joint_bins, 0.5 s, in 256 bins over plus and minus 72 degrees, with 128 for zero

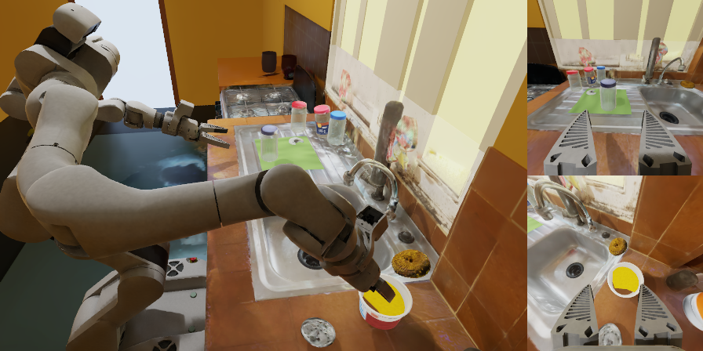R joints 12 -81 -57 -87 47 -51 48, 612 -440 288, 47 30 -83, 54 -84 1, 110. L joints 127 -4 -7 -163 -6 16 -6, 340 261 284, 93 1 -36, 2 -100 2, 119. Camera 335 -846 858, 11 82 -56, 99 -14 0

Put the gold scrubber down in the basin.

100 175 183 128 194 96 5 236 128 128 128 128 128 128 128 253
